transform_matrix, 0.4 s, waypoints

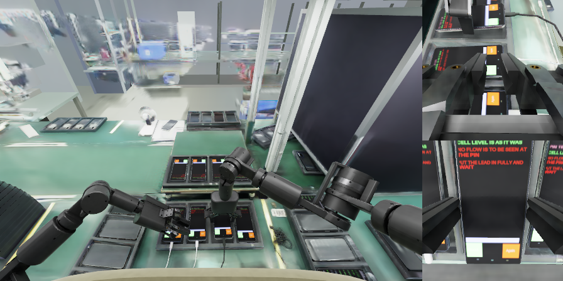R 488 -49 36, 9 1 -100, 4 -100 0, 74. L 431 94 87, 1 -70 -71, -100 -3 1, 18. Base. Camera 113 0 753, 80 0 -61, 0 -100 0
right matrix: 0.995 0.036 0.094 0.488 0.035 -0.999 0.005 -0.049 0.094 -0.002 -0.996 0.036; gripper: 0.074
left matrix: 0.025 -1.000 0.015 0.431 -0.709 -0.028 -0.704 0.094 0.704 0.007 -0.710 0.087; gripper: 0.018
base: 0.000 0.000 0.000

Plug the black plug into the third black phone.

right matrix: 0.995 0.036 0.096 0.489 0.035 -0.999 0.011 -0.049 0.096 -0.008 -0.995 0.033; gripper: 0.063
left matrix: 0.026 -1.000 0.016 0.431 -0.711 -0.030 -0.703 0.094 0.703 0.007 -0.711 0.087; gripper: 0.003
